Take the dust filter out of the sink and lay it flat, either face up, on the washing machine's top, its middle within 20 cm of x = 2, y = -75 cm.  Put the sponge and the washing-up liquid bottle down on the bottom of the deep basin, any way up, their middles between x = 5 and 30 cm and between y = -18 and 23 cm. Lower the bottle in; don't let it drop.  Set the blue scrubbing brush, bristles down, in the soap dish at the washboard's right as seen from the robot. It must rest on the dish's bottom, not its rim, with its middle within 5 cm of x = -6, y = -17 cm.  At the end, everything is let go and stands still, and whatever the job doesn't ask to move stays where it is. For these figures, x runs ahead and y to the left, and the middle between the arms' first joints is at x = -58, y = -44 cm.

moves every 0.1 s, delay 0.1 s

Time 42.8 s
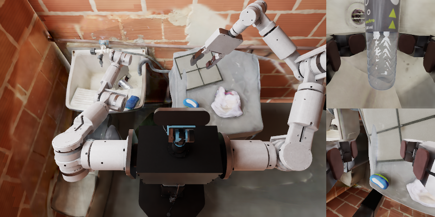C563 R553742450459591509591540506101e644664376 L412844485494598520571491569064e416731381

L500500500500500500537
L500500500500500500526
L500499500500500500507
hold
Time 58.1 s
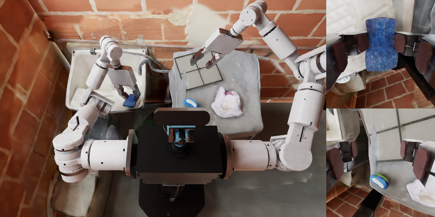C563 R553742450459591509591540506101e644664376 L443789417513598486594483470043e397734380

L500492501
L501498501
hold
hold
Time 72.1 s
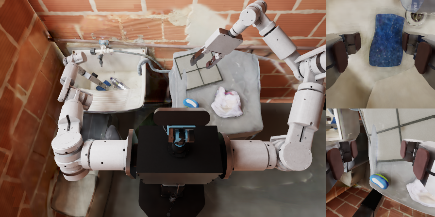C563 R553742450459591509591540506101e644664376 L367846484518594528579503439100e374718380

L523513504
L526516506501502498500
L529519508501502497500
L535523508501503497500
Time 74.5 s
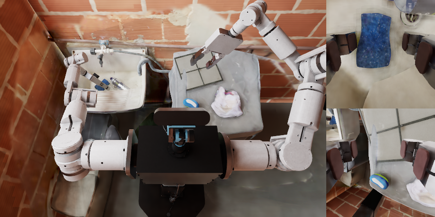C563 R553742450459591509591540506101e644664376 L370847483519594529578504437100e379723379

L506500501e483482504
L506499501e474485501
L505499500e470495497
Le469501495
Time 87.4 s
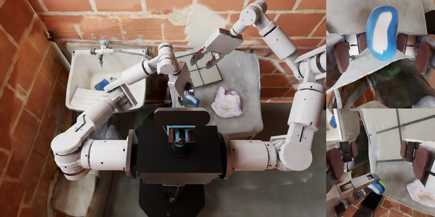C563 R553742450459591509591540506101e644664376 L536771404534594497459512410061e435711385

L475502511495485502500e488506502
L470503513495481503500e486508502
L465503514494479503500e484508502
L460503514493477503500e482510502
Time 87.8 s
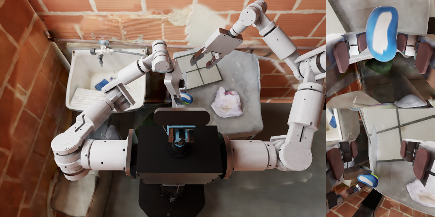C563 R553742450459591509591540506101e644664376 L525772408530595498482504402061e431713385

L455504516493474504500e481510502
L453504516494472504500e479510501
L450504515494471504500e478511501
L447504514493470504500e478511500
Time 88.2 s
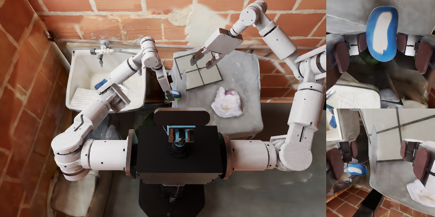C563 R553742450459591509591540506101e644664376 L503774415524597500527493404061e421718386

L445504513493470504500e478511499
L444504512494469504500e477510499
L444504510495469505500e477510498
L444504508496470505500e478509498
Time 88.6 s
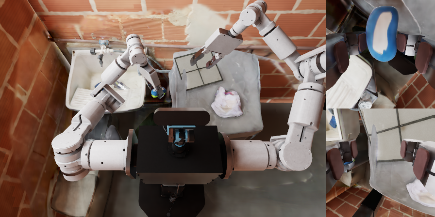C563 R553742450459591509591540506101e644664376 L480775420517599501568489428061e412722386

L446503506496471504500e478509497
L448502504496472504500e480509496
L452502503497473504500e482508496
L456502502498476503500e483507496
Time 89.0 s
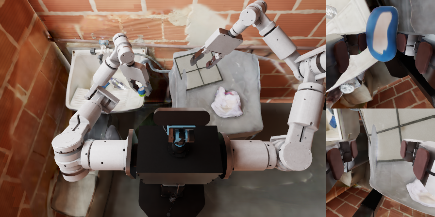C563 R553742450459591509591540506101e644664376 L460776422511599501590491458061e405725385

L460501500498479503500e484506496
L466501499499482503500e487504497
L473501500499486502500e490504497
L481500499499490501500e493503498
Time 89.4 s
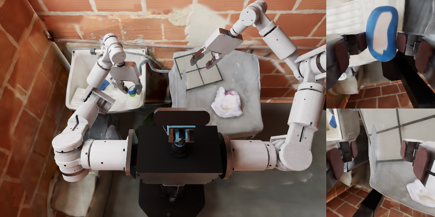C563 R553742450459591509591540506101e644664376 L445777422506600502599494487061e399727383

L489500499500493501500e496501499
L496500500e498501500
hold
hold
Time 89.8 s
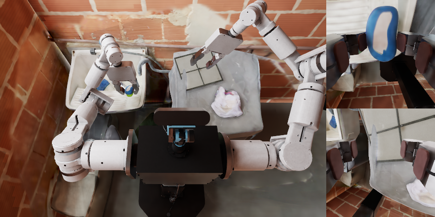C563 R553742450459591509591540506101e644664376 L441776422505600502600495495061e396728382

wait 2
L499518500e492509495
L499550498500501500500e478527485
L498558494e475530482
L497532494e487516490
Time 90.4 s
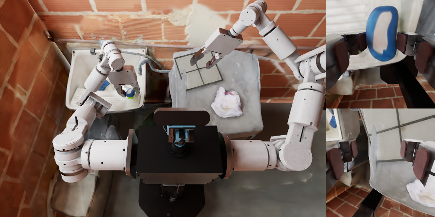C563 R553742450459591509591540506101e644664376 L441789422505600502600495495061e392733380

L498507498
hold
hold
hold
L500500500500501500523
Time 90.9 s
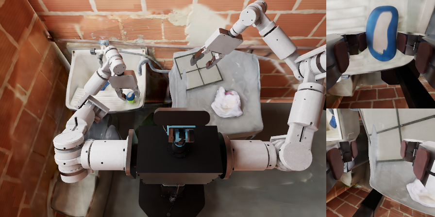C563 R553742450459591509591540506101e644664376 L440794420504600502600496495061e389737377

L500499500500501500523
L500500500500500500508
hold
hold
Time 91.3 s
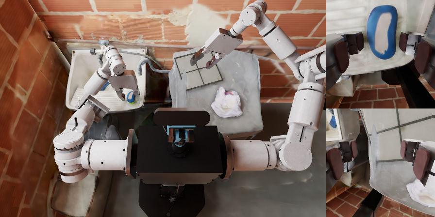C563 R553742450459591509591540506101e644664376 L440794421504600502600496494083e389736378

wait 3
L499486503e500488506
L496456510e500463517
L494432514e500443523
L495440511e501450517
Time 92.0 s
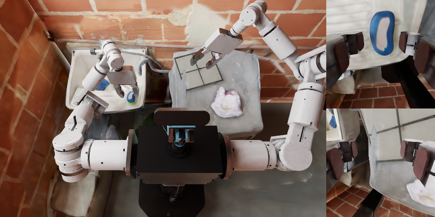C563 R553742450459591509591540506101e644664376 L439782422505600501600496494084e389729381

L498471505e501476507
L500493501
hold
hold
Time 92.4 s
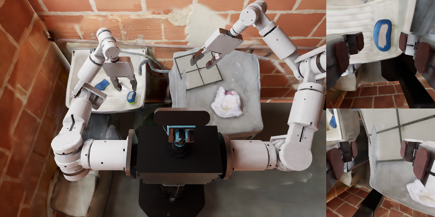C563 R553742450459591509591540506101e644664376 L438771425505600502600495494084e389718385

hold
hold
hold
hold
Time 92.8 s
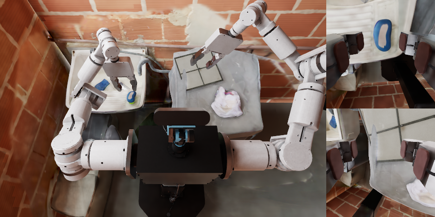C563 R553742450459591509591540506101e644664376 L438771425505600502600495494084e389718385

hold
hold
hold
hold
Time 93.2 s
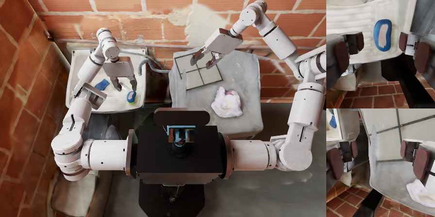C563 R553742450459591509591540506101e644664376 L438771425505600502600495494084e389718385

hold
hold
hold
hold
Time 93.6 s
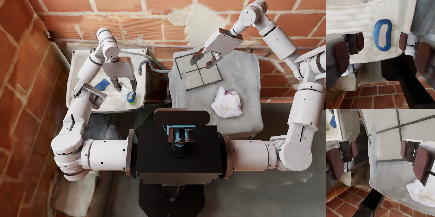C563 R553742450459591509591540506101e644664376 L438771425505600502600495494084e389718385

done
